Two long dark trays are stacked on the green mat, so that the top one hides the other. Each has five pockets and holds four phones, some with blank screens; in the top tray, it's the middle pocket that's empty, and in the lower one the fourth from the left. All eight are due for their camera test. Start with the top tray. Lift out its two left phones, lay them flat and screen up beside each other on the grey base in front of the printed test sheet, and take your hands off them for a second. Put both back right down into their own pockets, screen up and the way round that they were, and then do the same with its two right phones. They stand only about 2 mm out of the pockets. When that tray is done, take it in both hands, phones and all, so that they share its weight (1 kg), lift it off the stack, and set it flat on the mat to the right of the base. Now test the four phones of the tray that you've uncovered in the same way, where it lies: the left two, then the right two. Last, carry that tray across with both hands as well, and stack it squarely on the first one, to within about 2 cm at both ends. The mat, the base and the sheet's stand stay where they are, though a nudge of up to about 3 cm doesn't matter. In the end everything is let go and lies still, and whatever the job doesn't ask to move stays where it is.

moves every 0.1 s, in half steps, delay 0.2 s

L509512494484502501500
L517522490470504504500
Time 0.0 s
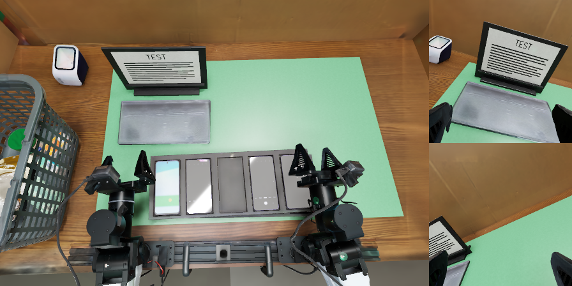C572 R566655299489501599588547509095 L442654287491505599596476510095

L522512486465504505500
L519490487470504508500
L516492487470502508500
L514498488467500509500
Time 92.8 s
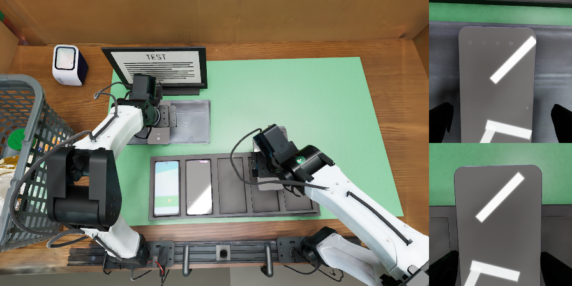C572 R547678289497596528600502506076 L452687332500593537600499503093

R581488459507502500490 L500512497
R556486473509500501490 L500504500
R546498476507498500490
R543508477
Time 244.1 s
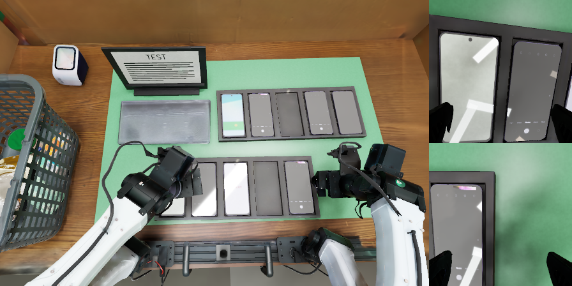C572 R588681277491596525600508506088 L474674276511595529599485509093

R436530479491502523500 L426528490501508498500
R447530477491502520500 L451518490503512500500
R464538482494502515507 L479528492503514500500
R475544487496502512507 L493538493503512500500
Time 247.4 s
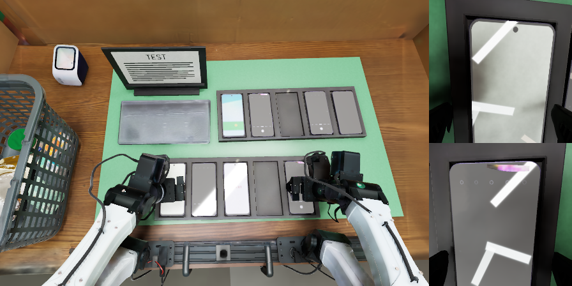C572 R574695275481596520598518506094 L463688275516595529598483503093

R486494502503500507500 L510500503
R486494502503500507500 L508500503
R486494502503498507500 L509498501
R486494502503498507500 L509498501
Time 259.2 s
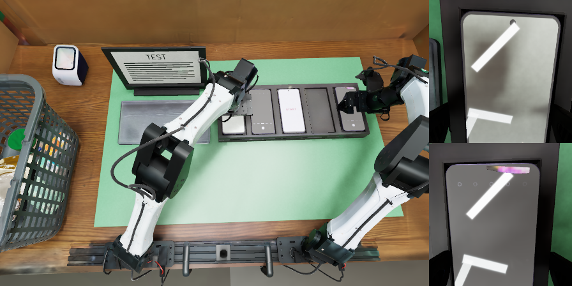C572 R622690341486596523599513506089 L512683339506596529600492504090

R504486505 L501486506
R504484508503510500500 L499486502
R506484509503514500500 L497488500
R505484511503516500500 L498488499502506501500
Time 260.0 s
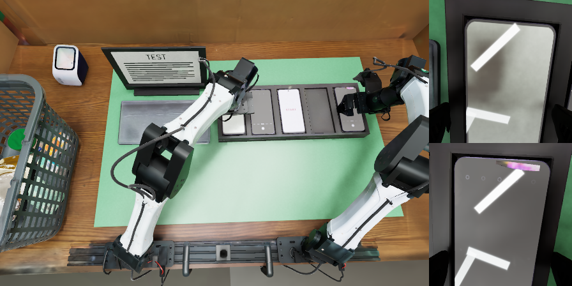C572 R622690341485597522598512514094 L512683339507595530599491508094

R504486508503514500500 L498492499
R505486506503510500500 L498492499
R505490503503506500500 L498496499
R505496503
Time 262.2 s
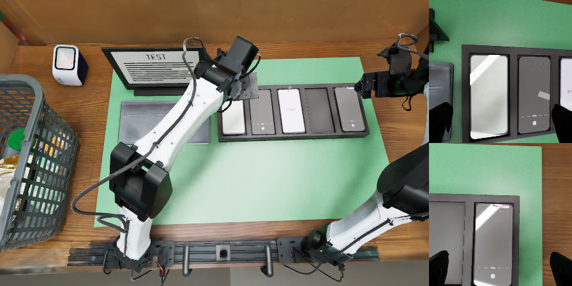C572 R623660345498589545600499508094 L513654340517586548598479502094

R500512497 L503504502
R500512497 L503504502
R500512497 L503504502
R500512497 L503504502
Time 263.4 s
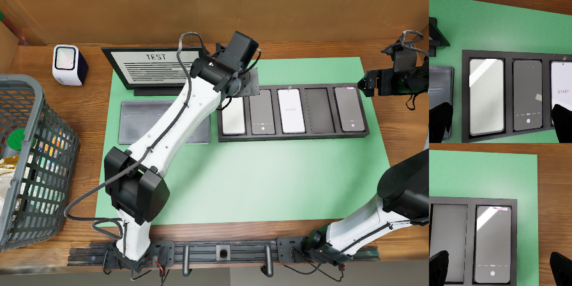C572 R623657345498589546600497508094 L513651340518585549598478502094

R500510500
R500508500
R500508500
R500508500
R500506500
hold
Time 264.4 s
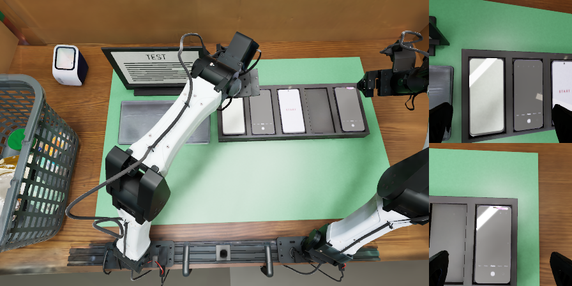C572 R623658345498589546600498508094 L513651340518585549598478502094

hold
hold
hold
hold
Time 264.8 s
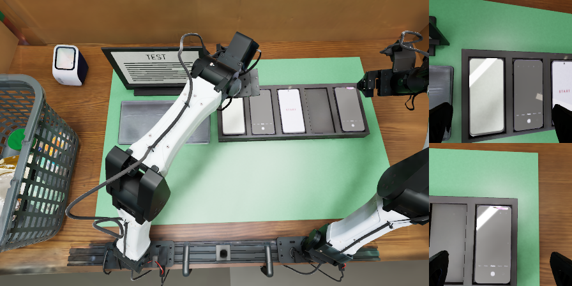C572 R623658345498589546600498508094 L513651340518585549598478502094

hold
hold
hold
hold
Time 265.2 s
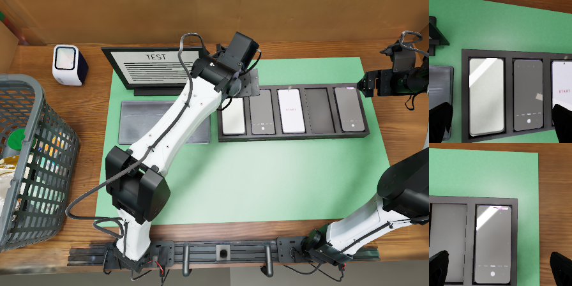C572 R623658345498589546600498508094 L513651340518585549598478502094

done
